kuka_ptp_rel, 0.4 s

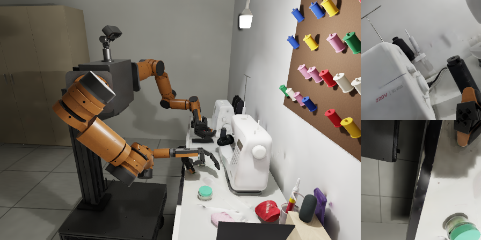R joints 133 -93 -20 54 -35 -98 -69, 452 -170 32, 21 -13 -97, -84 49 -24, 121, tips -97 -59 160, -157 -183 140, -133 -206 137, -37 -90 42, -19 -109 35. L joints -92 -71 -99 90 -86 -69 -18, 536 232 103, 93 17 -32, 23 -96 16, 53, tips -95 74 149, -105 127 153, -81 145 151, -37 91 42, -19 109 34. Camera 456 -1215 715, -10 93 -34, 99 10 0

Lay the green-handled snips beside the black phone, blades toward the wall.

R: PTP_REL {A1 -1.06, A2 0.54, A3 0.65, A4 0.29, A5 -0.05, A6 -2.66, A7 -0.05}
R: GRIP(121.2)
R: SET_thumb({thumb_x -1.0, thumb_y 0.0, thumb_z 0.1})
L: GRIP(51.9)
